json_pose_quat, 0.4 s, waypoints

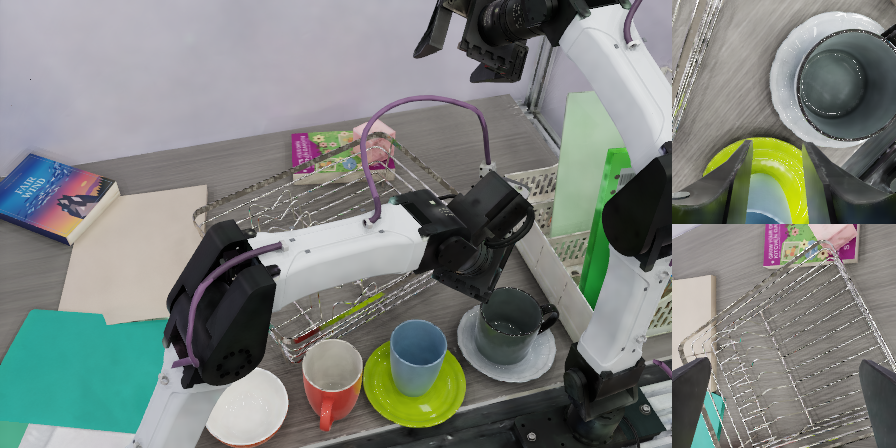R 424 -216 363, 77 21 -60, -12 -88 -46, 93. L 181 -182 158, 44 -49 -75, -73 -68 1, 30. Camera -348 148 890, 67 -17 -72, -24 -97 0
{"right": {"position": [0.424, -0.216, 0.363], "rotation": [0.192, -0.880, 0.157, -0.405], "gripper": 0.093}, "left": {"position": [0.181, -0.182, 0.158], "rotation": [0.146, 0.857, -0.374, 0.323], "gripper": 0.030}}

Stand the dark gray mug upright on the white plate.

{"left": {"position": [0.182, -0.183, 0.158], "rotation": [0.146, 0.859, -0.371, 0.322]}}
